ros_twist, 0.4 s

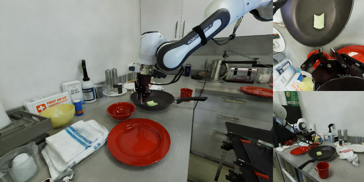R 677 77 102, 18 -10 -98, -85 48 -21, 36. Camera 419 585 356, 46 -82 -34, -87 -48 -1

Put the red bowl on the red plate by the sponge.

twist: {linear: {x: 0.009, y: 0.119, z: -0.012}, angular: {x: -0.08, y: -0.16, z: -0.01}}
gripper: {position: 0.036}
